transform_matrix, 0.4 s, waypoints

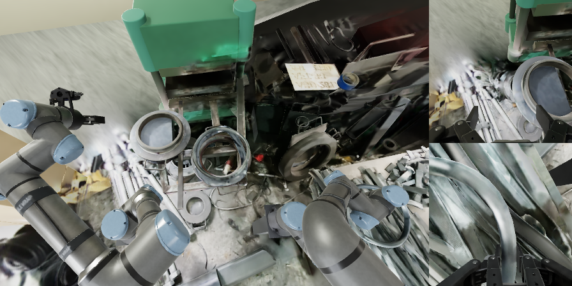R 45 -718 77, 4 -9 -99, 43 90 -7, 26. L 377 446 436, 49 1 -87, 1 -100 -1, 87. Camera -85 -47 1090, 46 0 -89, -4 -100 -2
right matrix: -0.904 0.426 0.036 0.045 0.421 0.902 -0.094 -0.718 -0.072 -0.070 -0.995 0.077; gripper: 0.026
left matrix: 0.869 0.005 0.494 0.377 -0.001 -1.000 0.011 0.446 0.494 -0.010 -0.869 0.436; gripper: 0.087

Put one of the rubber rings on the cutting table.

right matrix: -0.904 0.427 0.034 0.044 0.423 0.902 -0.092 -0.718 -0.070 -0.068 -0.995 0.075; gripper: 0.005
